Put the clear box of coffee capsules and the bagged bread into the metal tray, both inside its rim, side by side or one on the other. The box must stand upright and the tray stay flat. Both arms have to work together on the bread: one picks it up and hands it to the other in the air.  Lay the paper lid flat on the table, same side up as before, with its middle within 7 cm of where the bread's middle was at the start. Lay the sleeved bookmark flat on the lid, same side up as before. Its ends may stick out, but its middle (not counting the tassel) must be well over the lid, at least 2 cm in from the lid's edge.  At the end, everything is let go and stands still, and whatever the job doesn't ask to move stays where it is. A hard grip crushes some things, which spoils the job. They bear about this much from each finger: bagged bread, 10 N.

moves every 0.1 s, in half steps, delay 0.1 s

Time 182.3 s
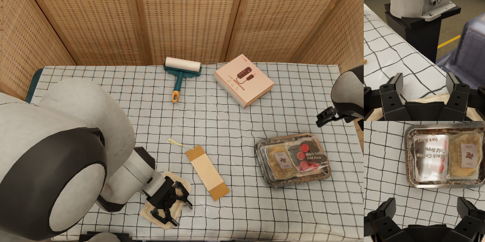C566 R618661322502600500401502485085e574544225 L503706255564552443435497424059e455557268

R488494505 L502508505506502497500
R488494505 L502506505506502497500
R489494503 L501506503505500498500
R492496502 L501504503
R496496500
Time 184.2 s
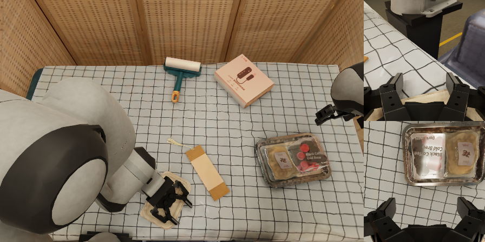C566 R617660323501600500401501486085e574544224 L503708256565553445435500424059e454558269

L457520550500512500500
L445518563502512501500
L438522571501512503500
L433524573502512505500
L432522570501512507500
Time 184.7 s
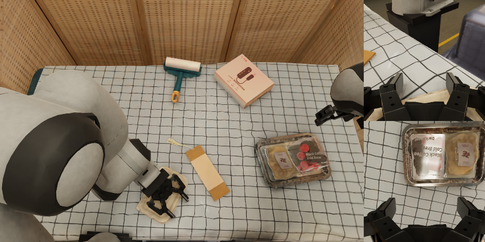C566 R617660323501600500401501485085e574544224 L500707262564551442432502426059e452559272

L431526567501512507500
L431526567500512509500
L425526566500516509500e489528537
L415528581500518509500
L419530581498514508500
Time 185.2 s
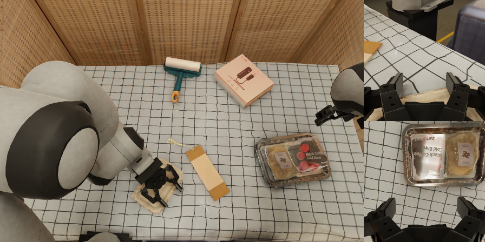C566 R617660323501600500401501485085e574544224 L493707271561551439429502430059e449560274

L422534572500514509500
L423532565499516511500e490534543
L413530576499520511500
L406528581499520511500e489538546
L397532594499520511500
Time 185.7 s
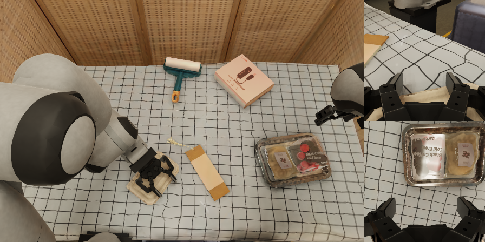C566 R617660323501600500401501485085e574544224 L487706279559550437426504433059e447562277

L407534591497514510500
L420536572497512510500
L426536565499510511500
L419538574500512513500e491546545
L407538591500512513500
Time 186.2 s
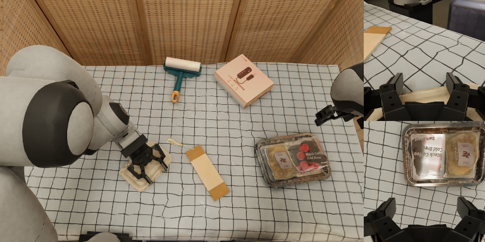C566 R617660323501600500401501485085e574544224 L480706289558550435424504435059e444565280

L410542590500508512500
L416548579500508512500
L420542572500508512500
L414544578501510514500e487552545
L404542593501510514500
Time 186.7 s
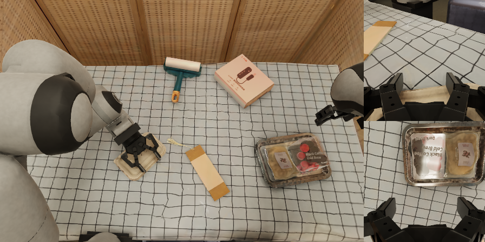C566 R617660323501600500401501485085e574544224 L473706300558548434424504436059e442569285

L406540593501508514500
L408542586503510515500e485554544
L398542599503510515500
L396540598503510515500e480564549
L399540593502510517500e481562547
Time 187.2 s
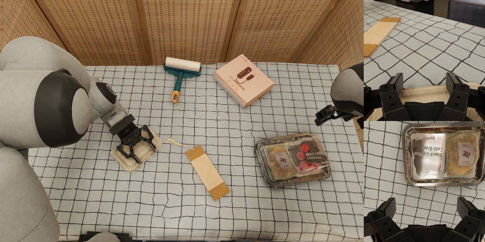C566 R617660323501600500401501485085e574544224 L468706308558548435424505435059e439572288

L402544588500510516500
L416542570499510515500
L422540564499510515500
L423538567500510516500
L415536577502510517500e484560537
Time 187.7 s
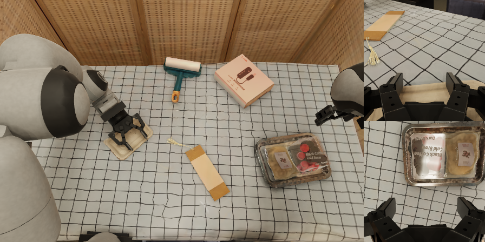C566 R617660323501600500401501485085e574544224 L460706320559548435424505435059e435578293

L405536592502510517500
L409534583500510516500
L419536565500508516500
L437504541510508524500
L447468526520508534500
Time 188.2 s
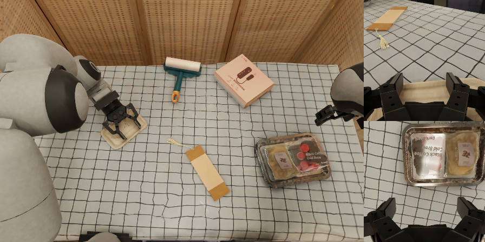C566 R617660323501600500401501485085e574544224 L453706330558548435424505436059e432584296

L454434518532508542500
L459402508538508548500
L470384493536506547500
L477378480535504544500
L477388476534502541500
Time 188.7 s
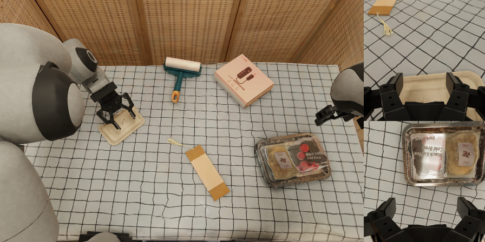C566 R617660323501600500401501485085e574544224 L448698339547569446422505438059e435572287

L473400474534500541500
L471408473533500541500
L472412476534500539500
L479432472522498530500
L484456471514498521500
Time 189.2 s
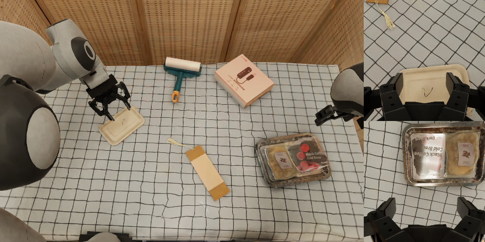C566 R617660323501600500401501485085e574544224 L445683341532588463421503439059e439556270

L485478469504498514500
L481496472500498512500
L500500500500500500500
L500500500
hold
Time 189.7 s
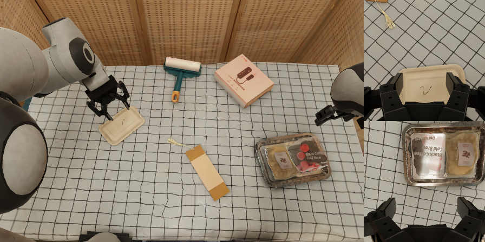C566 R617660323501600500401501485085e574544224 L445681340530590467421504439059e438553264

hold
L499496502
L499494502
L498494504
L499494502
L499496502
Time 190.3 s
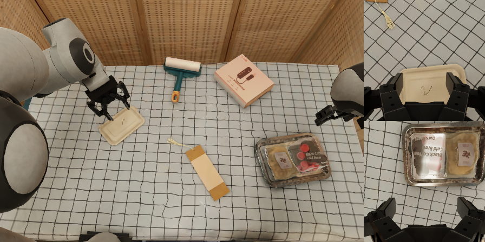C566 R617660323501600500401501485085e574544224 L445681340530590467421504439059e439553264

hold
hold
hold
hold
L538506475504500505525
